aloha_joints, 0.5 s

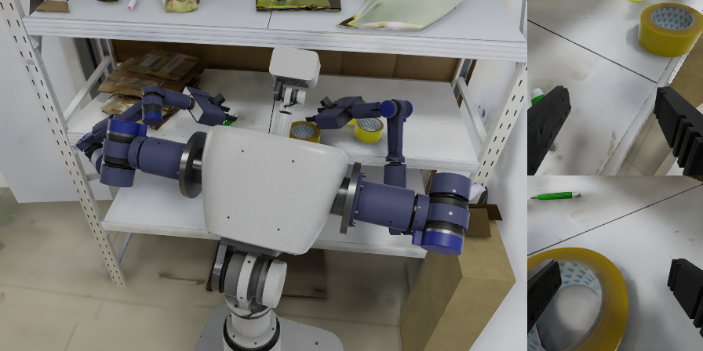R joints -15 92 76 -114 48 91 -26, 631 -10 94, 35 80 -48, 92 -40 0, 60. L joints -7 50 -51 -144 -52 83 -34, 508 250 126, 61 -57 -55, -70 -71 -4, 47. Base. Camera -604 -211 981, 69 22 -69, 30 -96 0
[-0.126, 0.865, -0.895, -2.515, -0.913, 1.444, -0.595, 0.57, -0.265, 1.598, 1.327, -1.995, 0.840, 1.585, -0.455, 0.73, 0.000, 0.000, 0.000]

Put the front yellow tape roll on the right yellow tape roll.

[-0.126, 0.865, -0.896, -2.515, -0.913, 1.444, -0.595, 0.57, -0.289, 1.615, 1.291, -1.955, 0.807, 1.528, -0.482, 0.73, 0.000, 0.000, 0.000]
